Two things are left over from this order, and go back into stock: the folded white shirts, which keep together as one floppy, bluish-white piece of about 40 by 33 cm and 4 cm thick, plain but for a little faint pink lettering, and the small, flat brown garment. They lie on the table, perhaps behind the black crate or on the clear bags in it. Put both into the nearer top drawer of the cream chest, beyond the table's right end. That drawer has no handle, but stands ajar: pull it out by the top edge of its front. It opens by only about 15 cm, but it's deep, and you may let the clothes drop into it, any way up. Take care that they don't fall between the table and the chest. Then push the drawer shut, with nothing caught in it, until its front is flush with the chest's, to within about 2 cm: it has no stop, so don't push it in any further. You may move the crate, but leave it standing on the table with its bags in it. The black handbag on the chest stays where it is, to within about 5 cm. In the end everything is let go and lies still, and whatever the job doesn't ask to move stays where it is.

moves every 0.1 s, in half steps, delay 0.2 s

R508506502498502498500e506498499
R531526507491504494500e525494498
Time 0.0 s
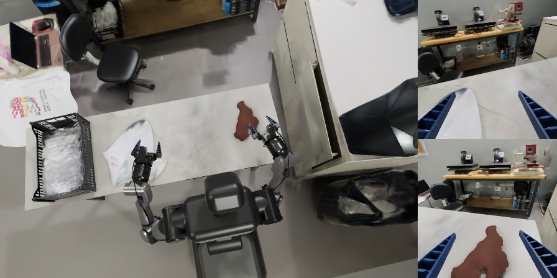C574 R552841373457525587590501544101e569867268 L399842345507525597600504492101e407859225

R565552511482508488500e553484494
R602572513476512480500e574474488
R633582510471518475500e589462486
R661582504468522470500e600448484
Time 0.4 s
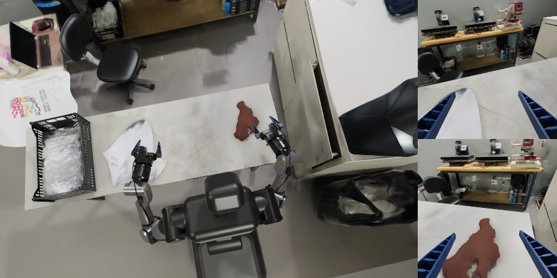C574 R564850375464538585592498540101e578864267 L399842345507525597600504492101e407859225

R681574496467524466500e604434483
R698560488467526464500e602422486
R702538479467528464500e593412488
R699514472471528465500e583406494
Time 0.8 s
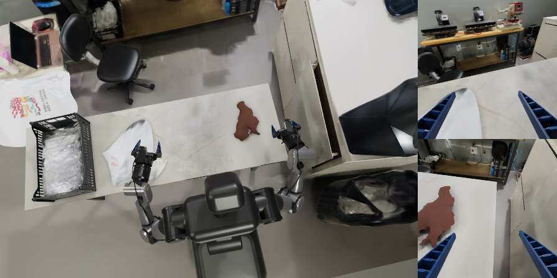C574 R599864375489562578595484526101e597852265 L399842345507525597600504492101e407859225

R685492471475526466500e568406497
R665478470479524468500e555412500
R633466473484520472500e540422503
R599468480488516479500e526442504
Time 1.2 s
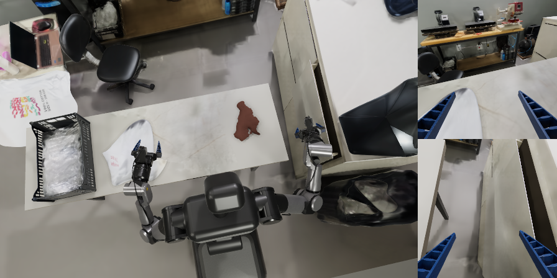C574 R636864370519574565593465513101e611835265 L399842345507525597600504492101e407859225

R558480487493510486500e514464503
R524492495497504495500e506486501
R505500497
hold
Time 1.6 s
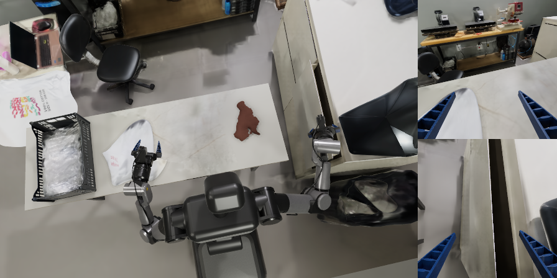C574 R650860367531575559590456508101e616826265 L399842345507525597600504492101e407859225

hold
hold
R510512510500500500477
R520524521500500500477
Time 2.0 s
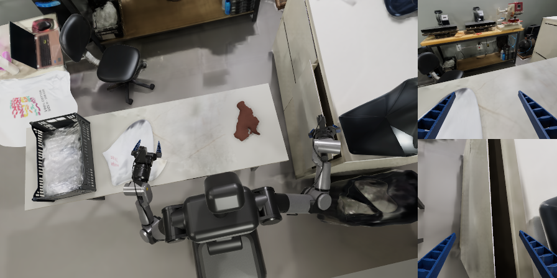C574 R650860367531575559590457508101e616826266 L399842345507525597600504492101e407859225

R525532524500500500464
R525530524500500498475
R522530519500500500469
R518532519500500500481
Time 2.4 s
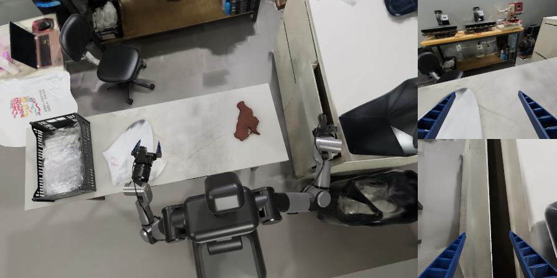C574 R654865371531575559590456508057e615826269 L399842345507525597600504492101e407859225

R513530513500500500490
R508528508
R507530504
R506530501
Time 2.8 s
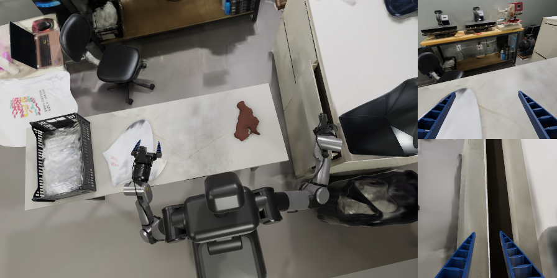C574 R657871374531574559589456508038e614828272 L399842345507525597600504492101e407859225

R504532499
R506530499
R504520499500500500468
R502508500500500500468
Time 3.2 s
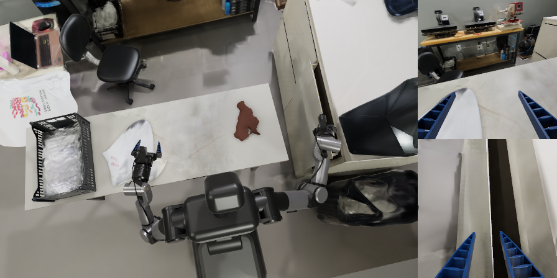C574 R658877374531575559589456508038e613829272 L399842345507525597600504492101e407859225

R500502502500500500482
R494504501
R496504501
R496504501
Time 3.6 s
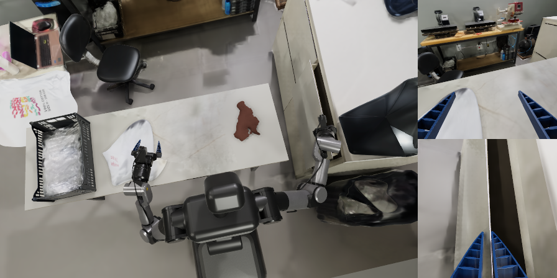C574 R659877374532574559589456508011e613830272 L399842345507525597600504492101e407859225

R484504498
R472504498
R458504496
R451504497
R446504496
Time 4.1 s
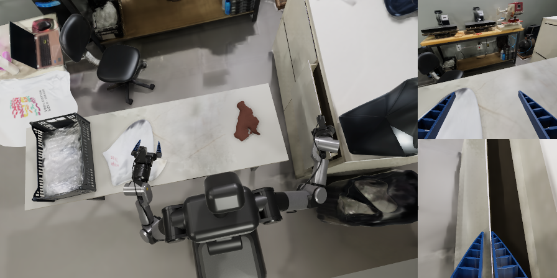C574 R655877374532574559589456508011e612831271 L399842345507525597600504492101e407859225

R442504495
R442504495
R442504495
R444504495
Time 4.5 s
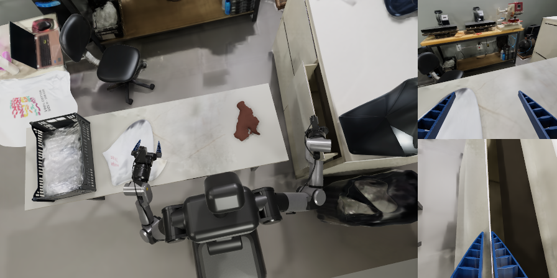C574 R645877373532574559589456508011e612834269 L399842345507525597600504492101e407859225

R444504495
R454504496
R460504497
R478504499500500500525e503494497
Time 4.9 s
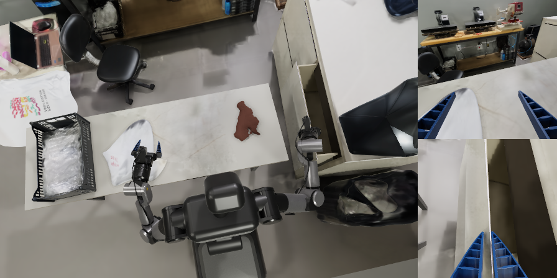C574 R635877372531574559589456508011e611835267 L399842345507525597600504492101e407859225

R490504500500500500525e505492497
R498502498498498500516
hold
hold
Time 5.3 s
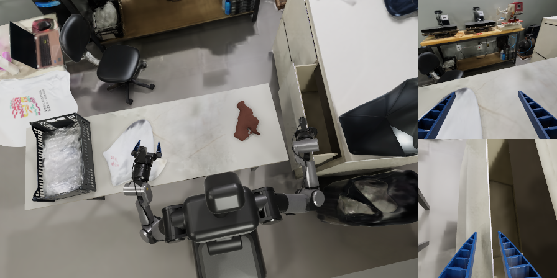C574 R631878372531575559590456508035e611835267 L399842345507525597600504492101e407859225

hold
hold
R490460506500500500515
R481420512500500500515
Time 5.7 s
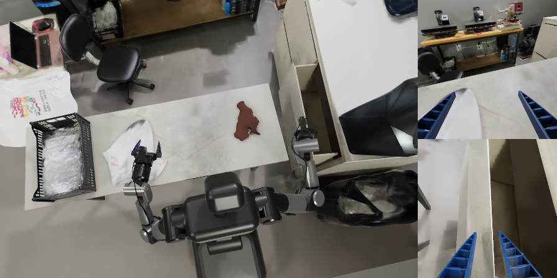C574 R631878372531575559590456509035e611834268 L399842345507525597600504492101e407859225

R464404541503500503520
R454418559503500505513e514434565
R447424568501498504517e510420572
R454424567500498500511
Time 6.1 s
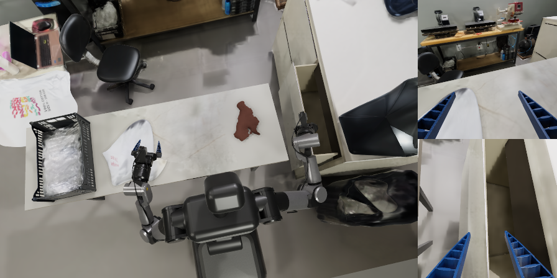C574 R625863377529576558591459508060e613827276 L399842345507525597600504492101e407859225

R452426567502500502516
R447426568501500504511e481434574
R447424570501498506516e475432574
R453420569502498502511
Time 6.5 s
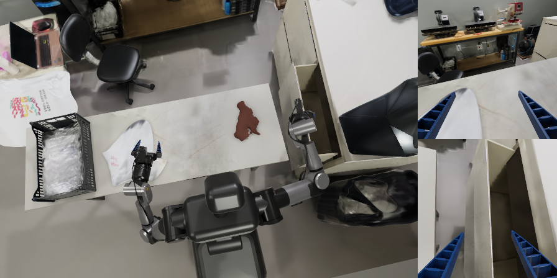C574 R615850390527577558592461508080e611815291 L399842345507525597600504492101e407859225

R449422568503500505516
R443424571503500507511
R462450542501498504506e465466543
R480478516e491476510
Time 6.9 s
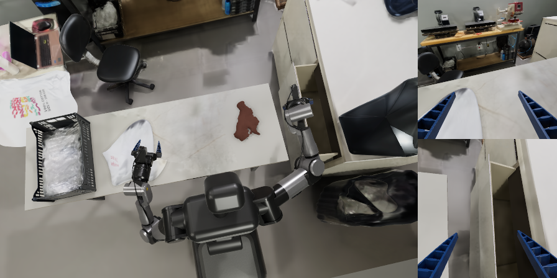C574 R607836403526578557593463508099e604807304 L399842345507525597600504492101e407859225

R502496500
hold
hold
hold
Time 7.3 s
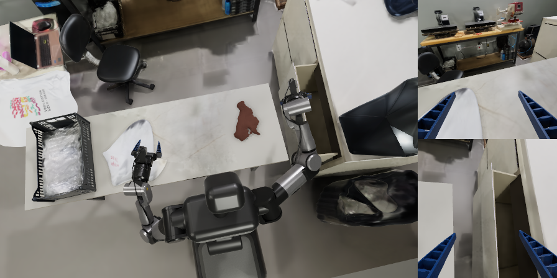C574 R605833405524578558593464509100e600803308 L399842345507525597600504492101e407859225

R491504502e500500502
R468516505499498506500e492502506
R433532507493496511500e484502517
R398548507491494514500e474502525
R374556504487492513500e464502531
R355562496485492513500e457498535
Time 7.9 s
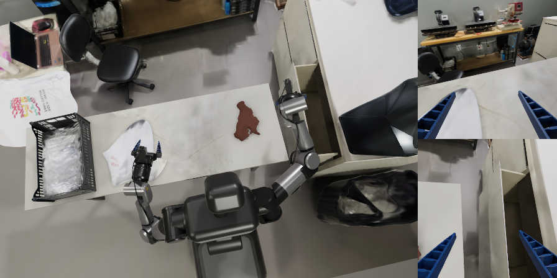C574 R593839406518581555595471511100e597804311 L399842345507525597600504492101e407859225

R343564485482494514500e450494538
R342564474481494512500e444490537
R348558465480494508500e440486538
R362554456481496502500e437480535
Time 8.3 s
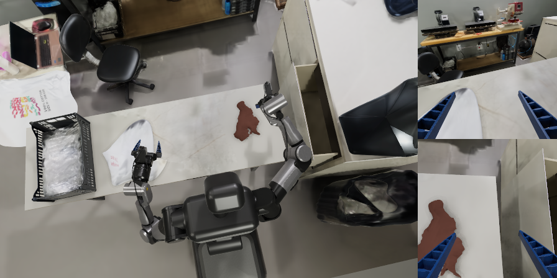C574 R563853403508589545597483517100e588803318 L399842345507525597600504492101e407859225

R380548450482500498500e438476531
R401542447483502494500e436472526
R423534450486504491500e440470521
R446526457491508488500e445472516
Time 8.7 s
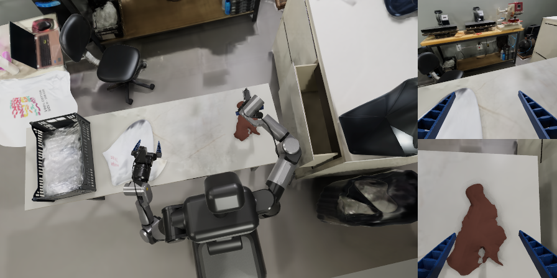C574 R538864393508595532597486518100e576799324 L399842345507525597600504492101e407859225

R463520465494508488500e452474512
R476514470496506489500e461476508
R486508478498504491500e472482504
R491504488497502493500e481490502
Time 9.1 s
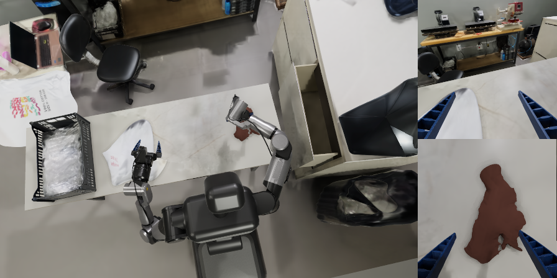C574 R530869385517595526597480512100e567794327 L399842345507525597600504492101e407859225

R497502495e489496502
hold
hold
hold
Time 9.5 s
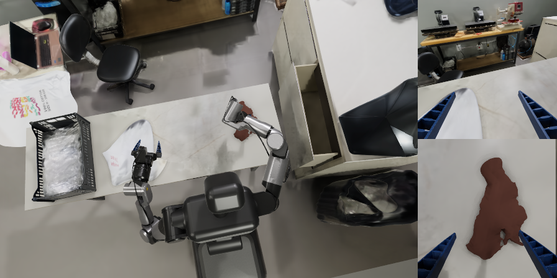C574 R529869384520595525597477511100e564793327 L399842345507525597600504492101e407859225

hold
R500520498500500500495
R500540498500500500495
R503554495500500500491
R503554495500500500493e496506501
R505554495498500500490e491504502
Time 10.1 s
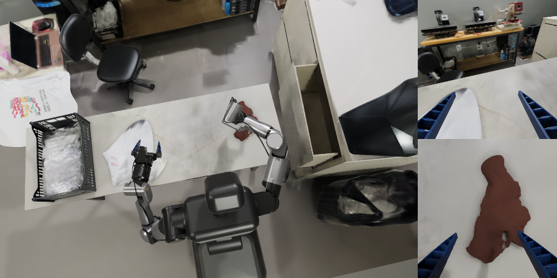C574 R529875384519595525597477511093e563794327 L399842345507525597600504492101e407859225

R506550499500500498493
R504544499500500500493
R503542495
R502536498
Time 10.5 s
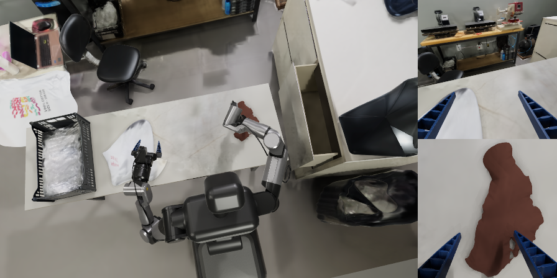C574 R529885383519595525597478510082e562797328 L399842345507525597600504492101e407859225

R500534498
R500520498500500500481
R500510498500500500481
R497508497500500502470
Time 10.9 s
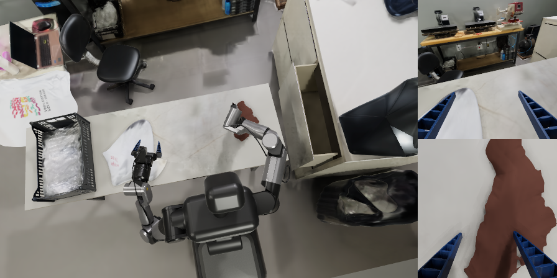C574 R530890383520595525597477510074e562799328 L399842345507525597600504492101e407859225

R493510496498500502478
R495512495498500500467e492498500
R497512493498498500469
R497514493498498502460
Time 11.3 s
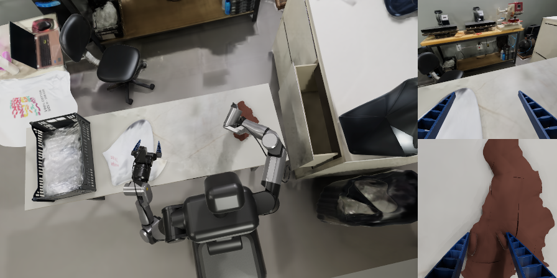C574 R530890384520595525597477509056e561799328 L399842345507525597600504492101e407859225

R497514493498498502460
R497514493498498502460
R497514493
R497514493
